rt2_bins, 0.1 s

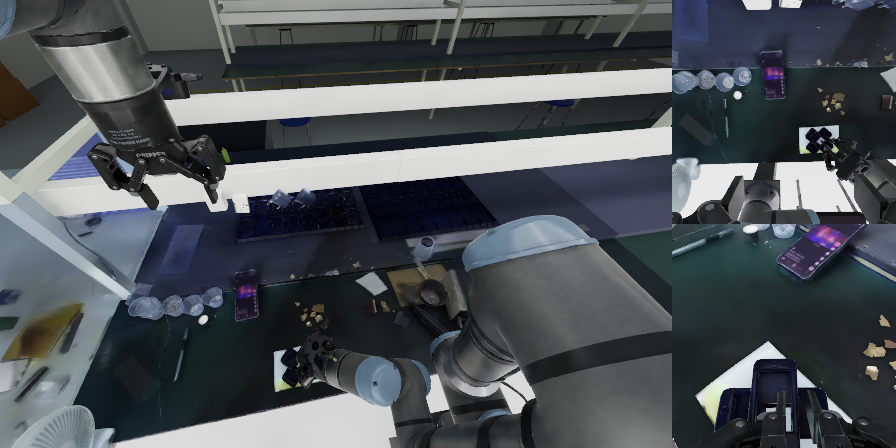R 259 58 26, 42 51 -75, 77 -64 0, 20. L 377 190 518, -1 0 -100, -1 -100 0, 88. Camera 54 0 786, 67 -11 -74, -16 -99 0

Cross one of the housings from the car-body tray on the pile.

0 128 128 129 128 128 128 194 128 128 128 128 128 128 0
